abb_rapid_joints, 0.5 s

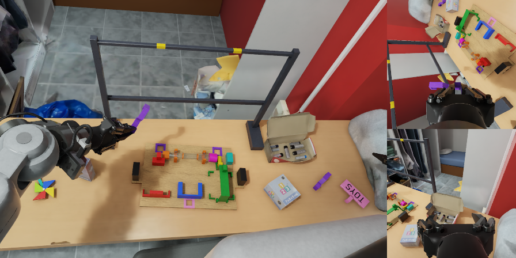R joints 43 -54 -65 124 56 -33 -52, 302 -441 264, 75 34 -56, 41 -91 -1, 89. L joints 142 -7 -104 -121 15 -29 27, 430 237 233, 48 -64 -59, -32 51 -80, 16. Camera 15 232 873, 53 -20 -83, -16 -98 14
T_ROB_R: MoveAbsJ [42.7,-53.6,-65.3,123.7,56.0,-32.5,-52.1], vmax, fine, tool0;
T_ROB_R: g_MoveTo 89.4;
T_ROB_L: MoveAbsJ [142.1,-6.7,-104.3,-120.6,14.7,-29.2,26.8], vmax, fine, tool0;
T_ROB_L: g_MoveTo 16.2;

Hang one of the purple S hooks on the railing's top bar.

T_ROB_L: MoveAbsJ [144.2,-4.3,-104.2,-119.6,14.7,-25.8,19.6], vmax, fine, tool0;
T_ROB_L: g_MoveTo 1.6;
